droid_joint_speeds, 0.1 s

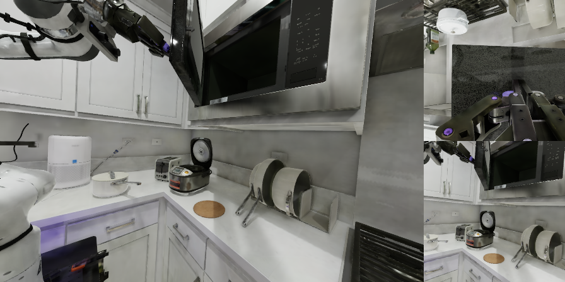R joints -17 -55 -8 -123 -17 131 10, 322 -240 653, 76 -48 -45, 54 84 2, 0. Camera 138 -618 424, 69 72 -3, 72 -69 7

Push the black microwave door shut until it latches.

[0.22, 0.34, -0.24, 0.21, 0.04, 0.16, -0.17, 1.00]
